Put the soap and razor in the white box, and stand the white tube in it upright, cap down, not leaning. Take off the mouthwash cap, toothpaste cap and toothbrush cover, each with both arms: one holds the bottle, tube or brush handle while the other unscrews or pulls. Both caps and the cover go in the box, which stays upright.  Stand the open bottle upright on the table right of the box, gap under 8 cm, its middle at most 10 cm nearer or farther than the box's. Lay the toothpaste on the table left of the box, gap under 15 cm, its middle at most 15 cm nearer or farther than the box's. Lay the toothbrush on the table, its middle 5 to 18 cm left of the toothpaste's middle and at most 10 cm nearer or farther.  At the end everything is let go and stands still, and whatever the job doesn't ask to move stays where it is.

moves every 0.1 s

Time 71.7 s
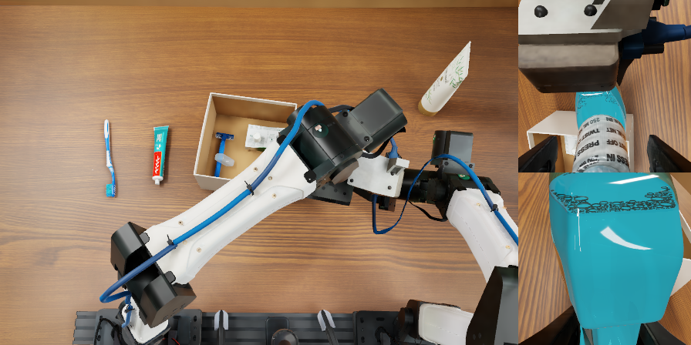C572 R536696312411539524515475596031 L530675306523595520482524405060

L498496501
L498495501
L498495501502498500463
L499496500501499500463
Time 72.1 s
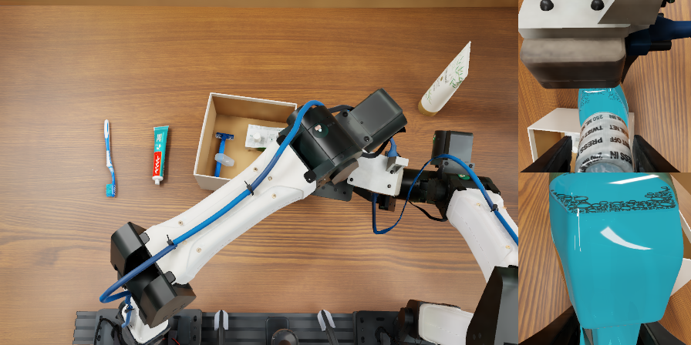C572 R536696312411539524515475596031 L529675307522595521483525405036

L499496500501500499483
L500496500501500499493
L500496500501500499493
L500496500501500499493
L500496500497488496490
L500496500494475493490
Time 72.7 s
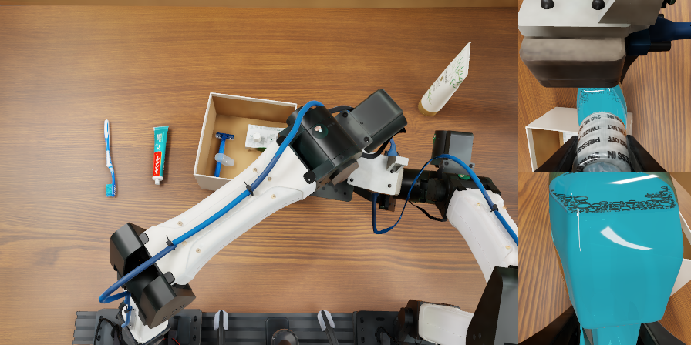C572 R535696312411539524515475596031 L529675307522595521488524404031

L500496500491459489490
L500496500488448487490
L500496501486442485490
L500496501485439485490
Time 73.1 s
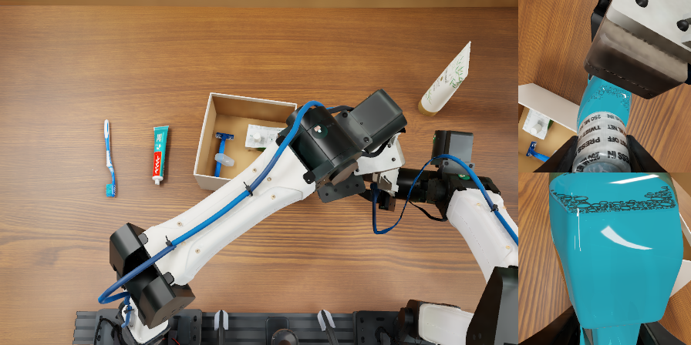C572 R535696312411539524515475596031 L529674306522595522536513408031

L500496501485437484490
L500496501485437484490
L500495502484436483490
L500494501484436483490
